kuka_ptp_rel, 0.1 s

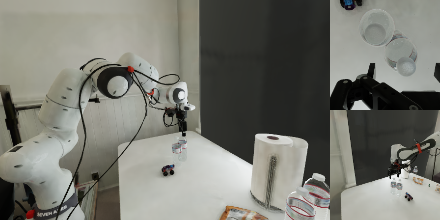R joints -19 31 43 -94 -24 116 47, 644 186 195, 0 -1 -100, 27 96 -1, 88. Camera 228 -561 533, 37 91 -19, 92 -38 -5

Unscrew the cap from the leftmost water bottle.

PTP_REL {A1 0.05, A2 0.03, A3 -0.04, A4 0.10, A5 0.00, A6 -0.05, A7 -0.02}
